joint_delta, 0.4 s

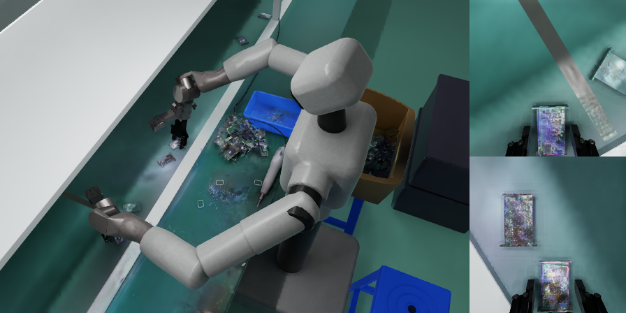R joints 84 16 -117 -49 66 38 35, 569 -98 14, 14 24 -96, 87 -50 0, 50. L joints -64 43 74 -56 -40 57 -35, 568 345 13, 24 -14 -96, -50 -87 0, 50. Camera -24 676 1236, 23 -53 -81, -92 -40 0

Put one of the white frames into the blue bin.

R527513503469502519505501 L481514502476499522492499
